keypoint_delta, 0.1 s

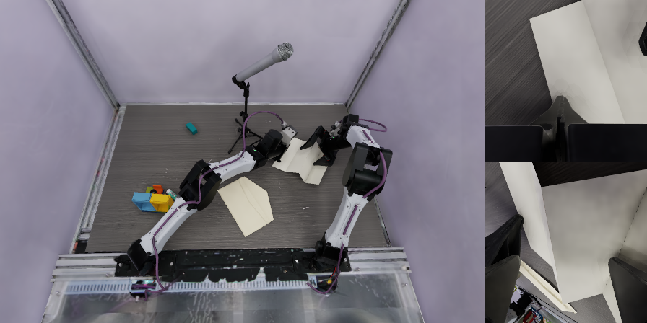R 307 907 576, -51 81 29, 68 59 -44, 91. L 197 930 609, 63 51 59, 68 0 -73, 0. Camera 951, 2 86 51, 100 -2 0

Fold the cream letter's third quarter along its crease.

R477504512490485498485495506 L496513496494512494494512494
